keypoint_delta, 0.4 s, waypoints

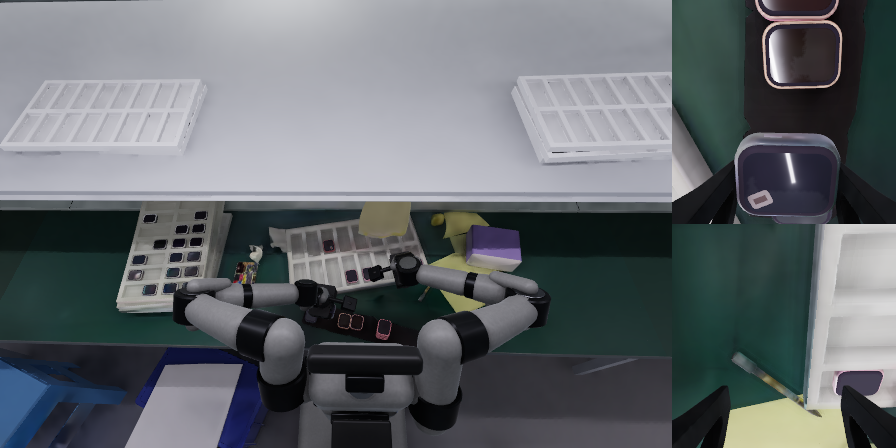R 198 1105 465, 15 99 3, -16 0 99, 58. L -56 1149 372, 16 99 -4, -23 0 -97, 49. Camera 1220, -2 85 52, 100 3 0

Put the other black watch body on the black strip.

R500500500501500496500500505 L500522486507500539487501457
